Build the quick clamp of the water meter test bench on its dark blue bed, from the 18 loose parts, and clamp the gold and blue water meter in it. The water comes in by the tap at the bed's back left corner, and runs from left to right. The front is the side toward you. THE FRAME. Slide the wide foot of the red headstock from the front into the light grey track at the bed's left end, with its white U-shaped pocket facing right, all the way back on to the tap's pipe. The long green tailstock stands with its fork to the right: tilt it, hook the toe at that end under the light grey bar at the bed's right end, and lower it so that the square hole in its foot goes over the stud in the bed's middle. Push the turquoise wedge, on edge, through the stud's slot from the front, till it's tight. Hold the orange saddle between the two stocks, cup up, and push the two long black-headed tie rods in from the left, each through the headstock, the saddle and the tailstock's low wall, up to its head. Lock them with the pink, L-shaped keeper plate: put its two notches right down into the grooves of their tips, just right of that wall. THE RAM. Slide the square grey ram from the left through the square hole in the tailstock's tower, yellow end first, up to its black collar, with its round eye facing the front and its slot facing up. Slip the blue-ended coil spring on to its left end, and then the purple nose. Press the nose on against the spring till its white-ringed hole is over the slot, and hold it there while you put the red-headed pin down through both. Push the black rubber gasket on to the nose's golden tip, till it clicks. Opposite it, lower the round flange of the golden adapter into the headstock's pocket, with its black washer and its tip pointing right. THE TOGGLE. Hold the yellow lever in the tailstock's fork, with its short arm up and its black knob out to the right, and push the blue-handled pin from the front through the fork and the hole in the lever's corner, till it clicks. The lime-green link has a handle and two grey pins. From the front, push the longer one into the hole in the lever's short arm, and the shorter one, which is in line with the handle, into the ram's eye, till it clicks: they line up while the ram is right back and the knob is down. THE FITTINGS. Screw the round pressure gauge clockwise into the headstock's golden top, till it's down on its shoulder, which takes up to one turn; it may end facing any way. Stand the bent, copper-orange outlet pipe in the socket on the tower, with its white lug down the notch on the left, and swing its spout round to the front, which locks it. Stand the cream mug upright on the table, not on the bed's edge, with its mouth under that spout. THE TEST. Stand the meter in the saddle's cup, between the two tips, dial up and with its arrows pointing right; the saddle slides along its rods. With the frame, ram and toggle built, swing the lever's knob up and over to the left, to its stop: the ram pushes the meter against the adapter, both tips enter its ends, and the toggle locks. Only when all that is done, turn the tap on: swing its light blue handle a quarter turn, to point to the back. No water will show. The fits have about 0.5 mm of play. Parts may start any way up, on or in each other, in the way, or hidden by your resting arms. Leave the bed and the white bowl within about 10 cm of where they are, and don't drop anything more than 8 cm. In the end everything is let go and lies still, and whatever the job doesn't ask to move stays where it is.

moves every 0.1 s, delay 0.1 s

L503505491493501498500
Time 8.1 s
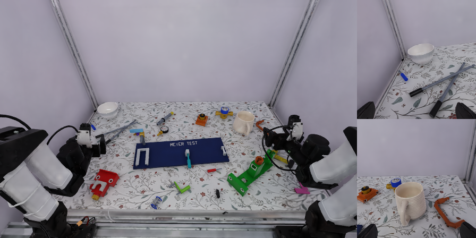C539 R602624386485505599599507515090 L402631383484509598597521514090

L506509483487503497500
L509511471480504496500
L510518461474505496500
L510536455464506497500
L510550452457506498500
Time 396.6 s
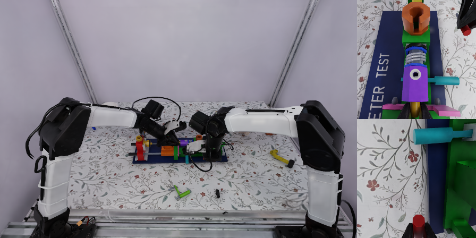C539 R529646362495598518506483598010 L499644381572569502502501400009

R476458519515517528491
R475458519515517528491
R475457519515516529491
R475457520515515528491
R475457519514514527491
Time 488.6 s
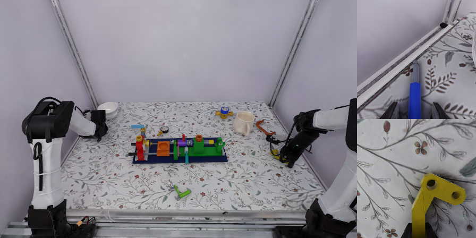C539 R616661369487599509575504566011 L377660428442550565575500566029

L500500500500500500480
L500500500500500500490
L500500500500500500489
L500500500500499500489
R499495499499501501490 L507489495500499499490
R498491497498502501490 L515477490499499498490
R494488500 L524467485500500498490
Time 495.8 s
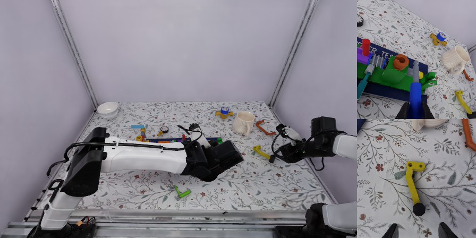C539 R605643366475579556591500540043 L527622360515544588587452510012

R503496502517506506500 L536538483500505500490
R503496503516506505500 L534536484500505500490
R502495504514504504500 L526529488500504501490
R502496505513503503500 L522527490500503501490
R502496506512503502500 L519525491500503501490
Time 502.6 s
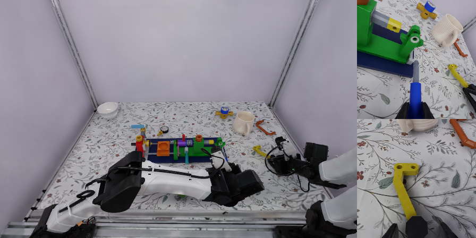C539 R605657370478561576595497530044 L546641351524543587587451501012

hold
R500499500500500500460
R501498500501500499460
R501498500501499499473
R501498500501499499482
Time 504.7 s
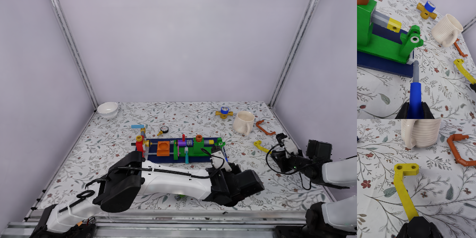C539 R603649371477554581593488535020 L546641351524543587587451501012

R480478504515484488490
R480480504516484488490
R480478506518483487490
R480475508520483486490
R480473508521483486490
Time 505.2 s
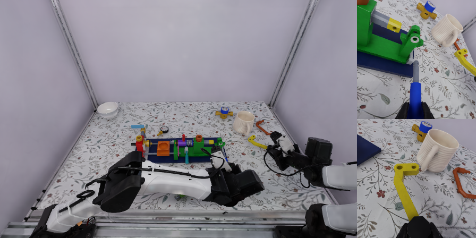C539 R597642372468543584582468548020 L546641351524543587587451501012

R480474507521483486490
R480476507521483486490
R480477507521483486490
R479480506521483486490
R479482506521483487490
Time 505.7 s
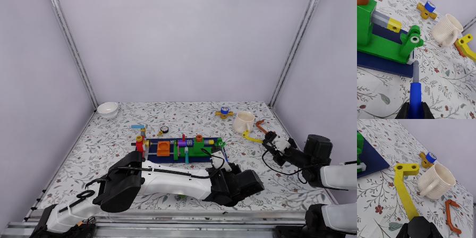C539 R590634374457530585564444552020 L546641351524543587587451501012

R480481506521483487490
R480481506521483487490
R480480506521483486490
R479480508522483486490
R480479510522483486490
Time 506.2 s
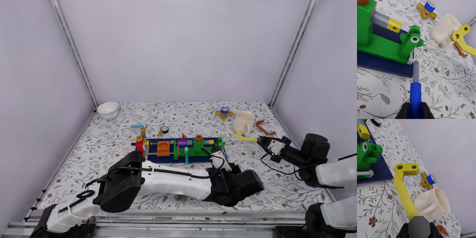C539 R583630375444520580544425550020 L546641351524543587587451501012

R481479511522483486490
R481480510522483487490
R481482509521483487490
R480486509520483487490
R480487509520483487490
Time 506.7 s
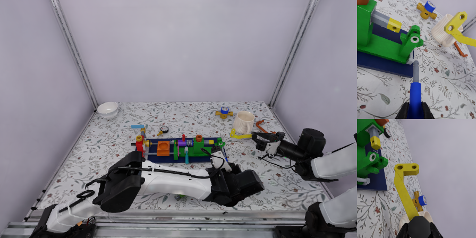C539 R577626377431513571522410538020 L546641351524543587587451501012

R480489509520483487490
R481491508519483487490
R482493508519484487490
R483495509519485487490
R484500509517487488490
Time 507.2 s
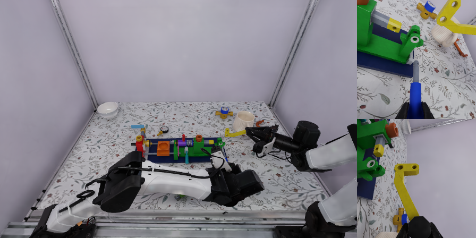C539 R570621379420509559501401516020 L546641351524543587587451501012

R489503507511490492490
R491504506508492493490
R492504507507493494490
R493507507504495496490
R494511507501496497490
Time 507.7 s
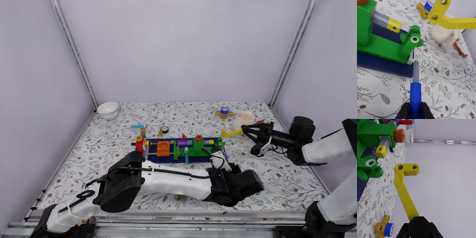C539 R567620380414508551490401499020 L546641351524543587587451501012

R496514506498498499490
R497511506
R497507506
R498504506
R498502506
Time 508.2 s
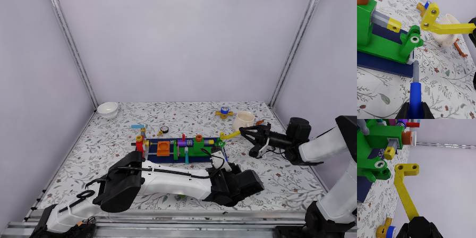C539 R566624380414510549488401498020 L546641351524543587587451501012

R498502506
R498502505
R498502505
R499501505
R500500505
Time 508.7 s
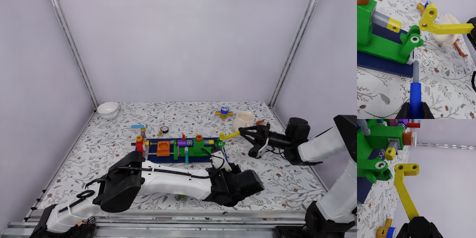C539 R565625381413510549488401499020 L546641351524543587587451501012

R500499503
hold
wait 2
R500501501
R500502501
R500504501
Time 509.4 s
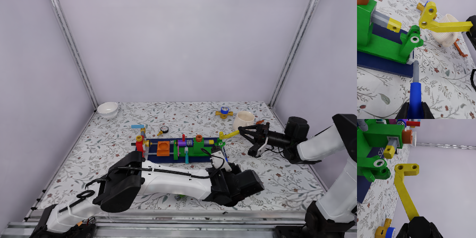C539 R565624382413510549488401498020 L546641351524543587587451501012

R501505501
R501506500
R501506500500500501490
R501505500
R501504499
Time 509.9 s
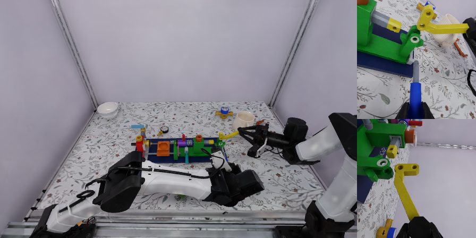C539 R565626382413509549488401498020 L546641351524543587587451501012

R501502498
R501501497
R501501497
R501502497
R501503497
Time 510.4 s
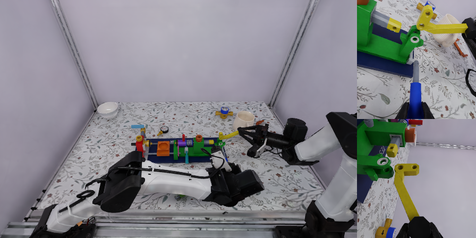C539 R565626383413509549488401497020 L546641351524543587587451501012

R501503497
R500503497
R500503497
R500502498
hold
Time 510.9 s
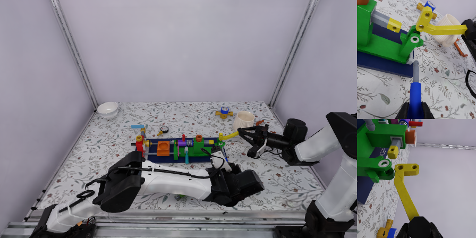C539 R565627382413509548489401498020 L546641351524543587587451501012

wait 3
R501500501
hold
R501502501
R501502501
R501503501
R501504501
R501504501
R501503501
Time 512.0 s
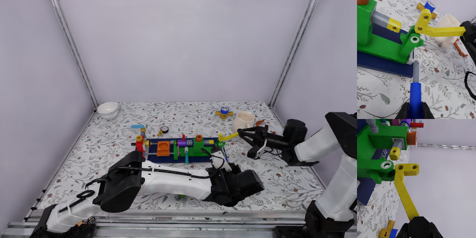C539 R565628382413509548489401499020 L546641351524543587587451501012

R502503501
R501503500
R502503501
R502503500
R502503501
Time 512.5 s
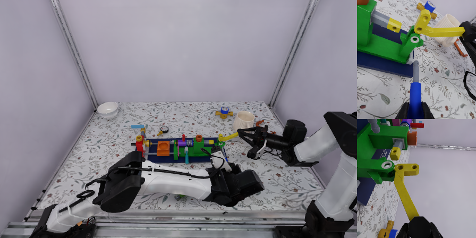C539 R565628382412509548489401498020 L546641351524543587587451501012

R502503501
R502503501
R502503501
R501503501
R501503501
